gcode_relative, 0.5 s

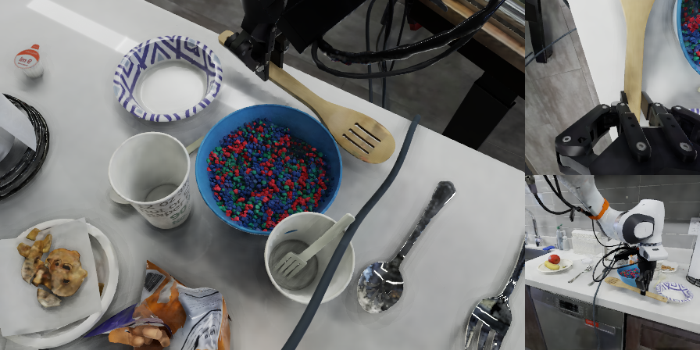R 566 -194 52, 2 -1 -100, 100 5 2, 24. Camera 853 121 559, -30 -34 -89, -75 66 -1

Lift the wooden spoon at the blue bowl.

G91 G1 X-0.3 Y0.4 Z0.7 A0.1 B-0.4 C0.1 S0.4
